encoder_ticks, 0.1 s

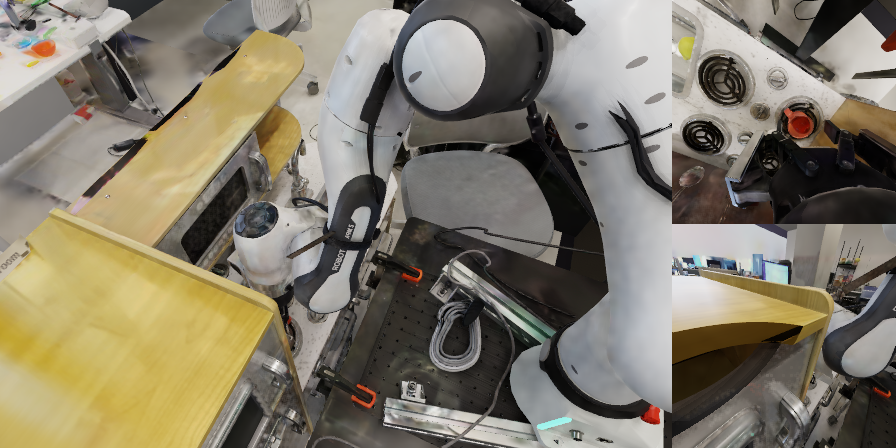R joints -19 49 17 -122 -47 163 5, 505 52 101, -4 1 -100, -55 83 3, 74. Camera 240 315 922, 27 -53 -80, -89 -45 -1
1834,2601,2244,660,1517,3900,2103,74

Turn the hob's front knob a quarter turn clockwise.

1867,2588,2194,627,1561,3946,2310,74
